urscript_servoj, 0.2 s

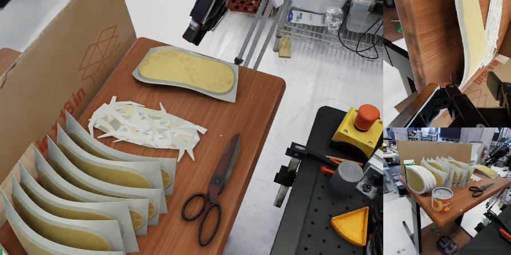R joints -16 56 -31 -80 72 92 -63, 624 -255 67, 29 72 -63, 1 66 75, 46. Camera 363 353 670, 23 -54 -81, -92 -40 0
servoj([-0.2846, 0.9738, -0.5470, -1.3941, 1.2570, 1.6115, -1.0982])
rq_move(123)

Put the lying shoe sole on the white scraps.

servoj([-0.2803, 0.9680, -0.5494, -1.4030, 1.2519, 1.6131, -1.0994])
rq_move(121)
